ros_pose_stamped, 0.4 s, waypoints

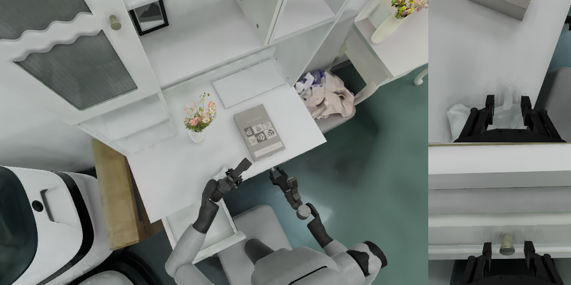R 385 -249 -90, 94 0 -34, 0 -100 0, 41. L 448 -31 38, 18 -50 -85, -94 -33 0, 33. Camera 354 155 1200, 24 -12 -96, -42 -91 1
right_pose: {position: {x: 0.3847, y: -0.2486, z: -0.0900}, orientation: {x: 0.818, y: 0.001, z: 0.576, w: 0.000}}
right_gripper: {position: 0.0407}
left_pose: {position: {x: 0.4478, y: -0.0310, z: 0.0377}, orientation: {x: 0.783, y: -0.557, z: 0.228, w: 0.159}}
left_gripper: {position: 0.0331}

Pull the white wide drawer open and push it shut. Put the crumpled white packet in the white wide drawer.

right_pose: {position: {x: 0.3915, y: -0.2474, z: -0.0939}, orientation: {x: 0.819, y: 0.001, z: 0.574, w: -0.002}}
right_gripper: {position: 0.0393}
left_pose: {position: {x: 0.4477, y: -0.0369, z: 0.0277}, orientation: {x: 0.783, y: -0.556, z: 0.227, w: 0.161}}
left_gripper: {position: 0.0323}
